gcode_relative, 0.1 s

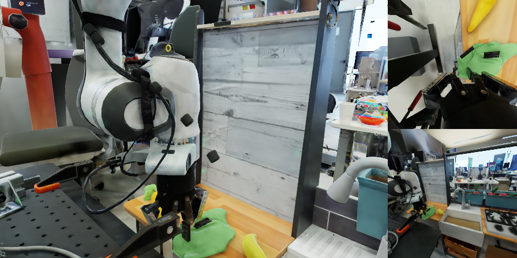R 459 3 35, 0 0 -100, 100 -5 0, 35. Camera 177 -375 379, 63 73 -25, 76 -65 0

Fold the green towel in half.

G91 G1 X-0.2 Y-0.3 Z-2.7 A0.0 B0.0 C0.0 S34.4
